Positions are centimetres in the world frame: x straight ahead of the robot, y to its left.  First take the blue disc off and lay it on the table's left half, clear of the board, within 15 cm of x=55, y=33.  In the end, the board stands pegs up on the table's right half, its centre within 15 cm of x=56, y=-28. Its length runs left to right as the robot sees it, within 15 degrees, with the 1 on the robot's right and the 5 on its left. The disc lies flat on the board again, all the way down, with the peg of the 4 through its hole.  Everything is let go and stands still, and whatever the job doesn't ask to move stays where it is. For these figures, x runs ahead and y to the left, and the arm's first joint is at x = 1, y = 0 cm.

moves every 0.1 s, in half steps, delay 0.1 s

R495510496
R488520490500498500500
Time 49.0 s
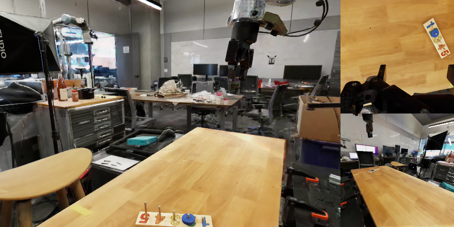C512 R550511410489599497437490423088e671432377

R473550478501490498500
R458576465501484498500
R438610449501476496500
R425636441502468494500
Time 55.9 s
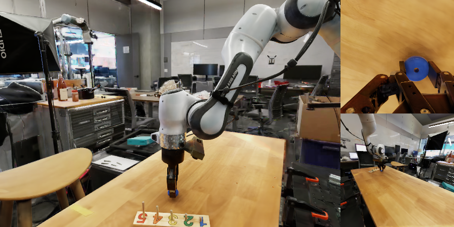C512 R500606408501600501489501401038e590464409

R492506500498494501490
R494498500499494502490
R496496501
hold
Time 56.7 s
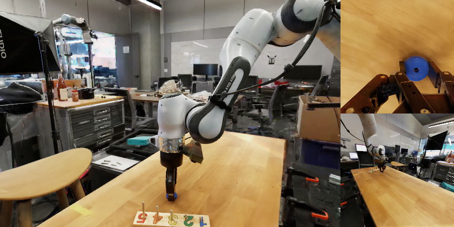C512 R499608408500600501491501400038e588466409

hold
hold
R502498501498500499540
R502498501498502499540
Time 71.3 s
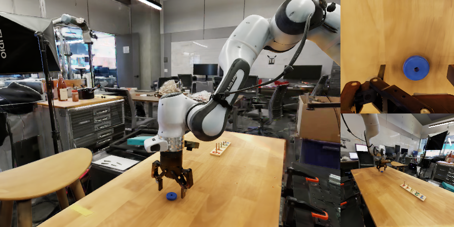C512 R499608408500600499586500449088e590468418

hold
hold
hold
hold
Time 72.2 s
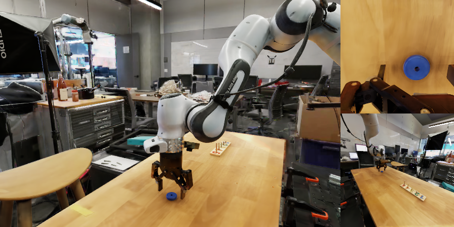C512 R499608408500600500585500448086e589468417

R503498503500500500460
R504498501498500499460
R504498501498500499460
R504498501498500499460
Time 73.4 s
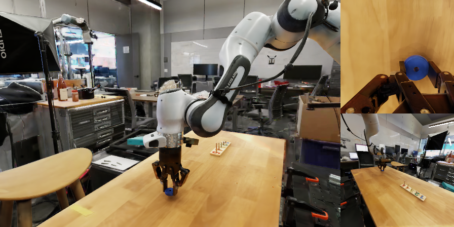C512 R497602409499600500585501447038e592465418

R567384569
R588406592
R609440614
R619466628
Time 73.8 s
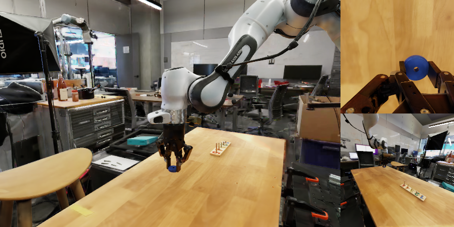C512 R504586423499600500585501447038e603455420

R623482635
R621488637
R615488637
R611488636
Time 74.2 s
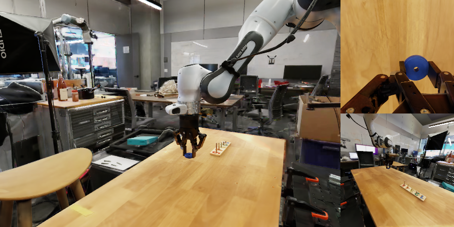C512 R519585444502600500585499447038e612450424

R608486637
R606486637
R604486638
R601486639
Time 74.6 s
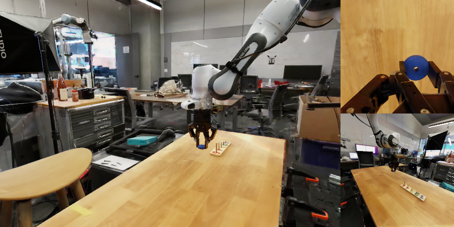C512 R535585467502600499585498447038e620448429

R600488639
R595488640
R587492637
R580496635
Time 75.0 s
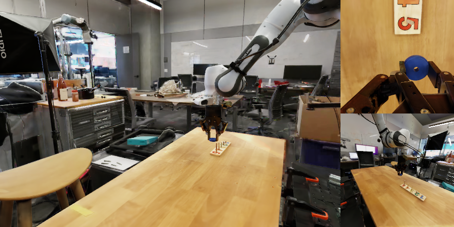C512 R552584490502600500585498447038e627448434

R560510611
R544524587
R517536549
R498540522
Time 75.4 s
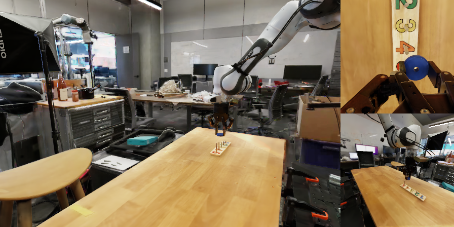C512 R565586508501600501585499447038e631450440

R488530507
R484516504
R486506506
R486500506
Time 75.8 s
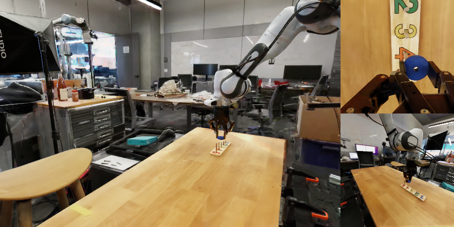C512 R565590508501600499584498446038e631452443

R486498504
R488498505
R489500503
R493502502
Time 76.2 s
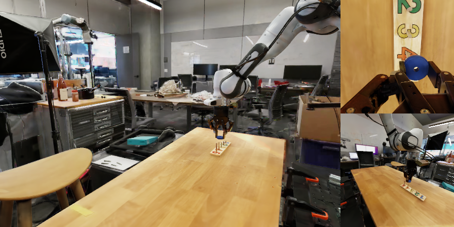C512 R564589509501600499585499448038e630453443

R498502501
hold
hold
hold
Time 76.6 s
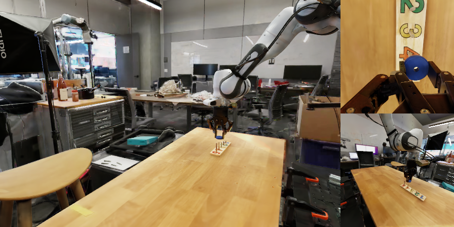C512 R563590509500600500586500448038e630453443

hold
hold
hold
hold
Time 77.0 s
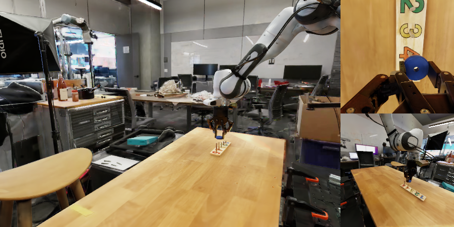C512 R563590509500600499585500448038e630453443

hold
R500510500
R498520499
R498532499
R498540499
R498538501
R499532504
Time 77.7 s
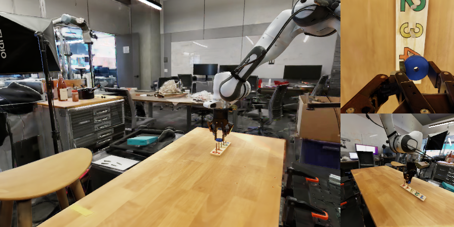C512 R563594508499600499585500448038e629455444

R498520506
R500510506
R501508504
R501506504
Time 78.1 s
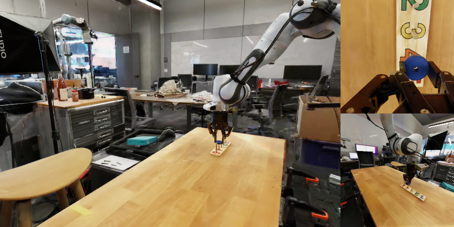C512 R563596509499600498585500448038e628456445

R501504504
R501502504
R501502502
hold
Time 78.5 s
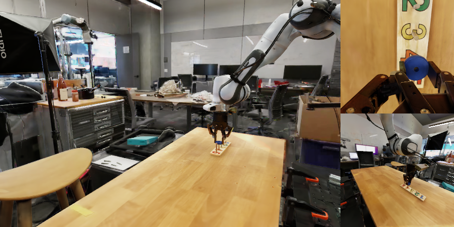C512 R563597509499600499586500449038e628456446

hold
hold
hold
hold
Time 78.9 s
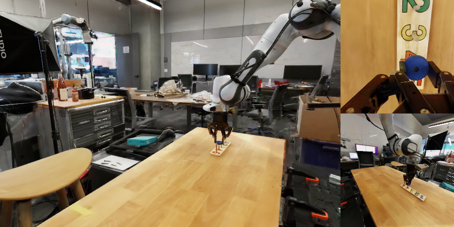C512 R563597509500600499586500448038e628457446

R500508500
R500518500
R500534500
R500548500
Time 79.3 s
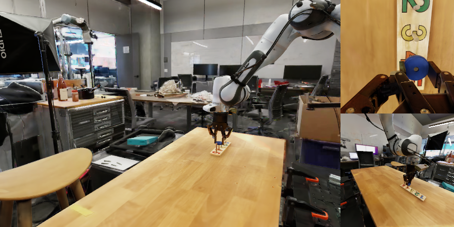C512 R563598509500600500585500448038e628457446

R499546502
R498540501
R497524503
R499510504
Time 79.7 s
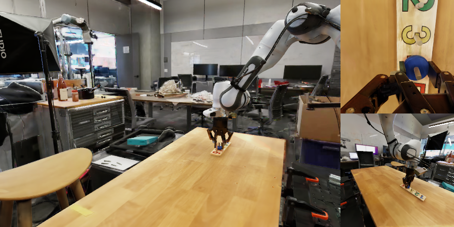C512 R563604509500600499585500448038e627460449

R499502504
R499498504
hold
hold
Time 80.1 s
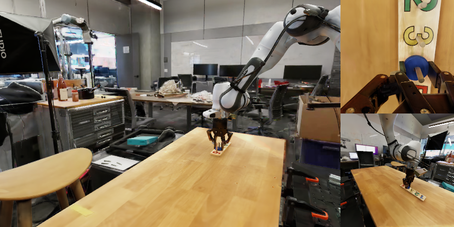C512 R563605509500600499585500448038e626461449

hold
hold
R502498501501500498540
R502498501501500498540
R502486499500500500540
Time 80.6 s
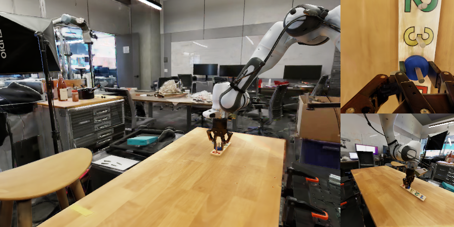C512 R563605509500600500585500448042e626461449

R502474499500500500540
R503436497500500500531
R504402495500500500522
R507372491498500499512
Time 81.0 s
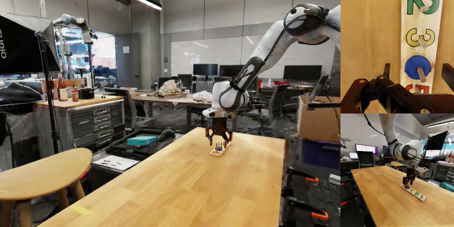C512 R562601511500600502586501448086e627459447

R511356484
R514378479
R518408474494498498500
R521448471494496500500
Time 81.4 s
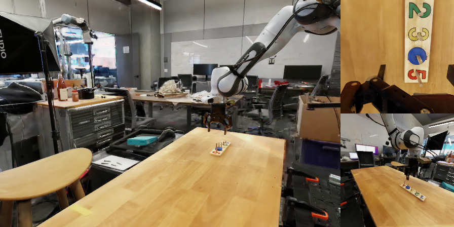C512 R560585513500600503585502447088e629453442

R519478470492496500500
R518492472491496502500
R515496475491496502500
R513494477491496502500
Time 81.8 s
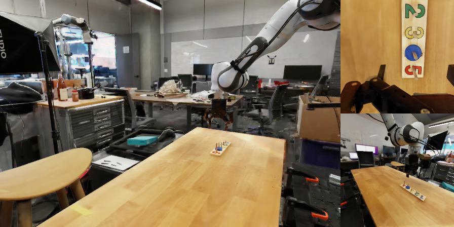C512 R562581512501600503584501447088e630450439

R512494479493496502500
R511492482496496501500
R510492488
R507492491
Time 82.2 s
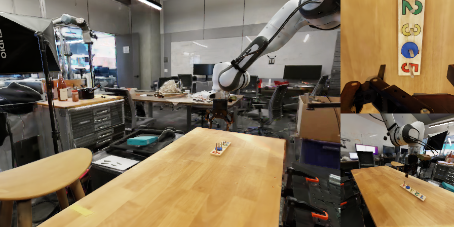C512 R563581510500600500585500448088e631449439

R501494496
hold
hold
R499504502
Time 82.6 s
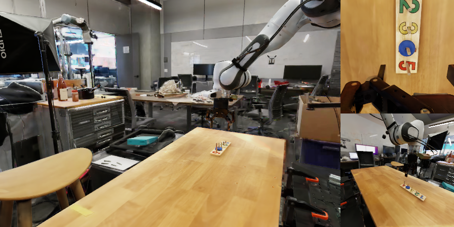C512 R563579509500600500586500448088e632448438

R499504502
R499504502
R499504504
R499502504
R497502503
R499502504
R497502503
R497502503
R497502503
R497502503
R497502503
R497502503
R497502503
R497502503
R497502503
R497502503
hold
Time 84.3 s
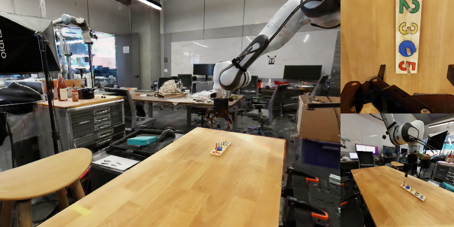C512 R563580509500600500586500448088e632448438

done
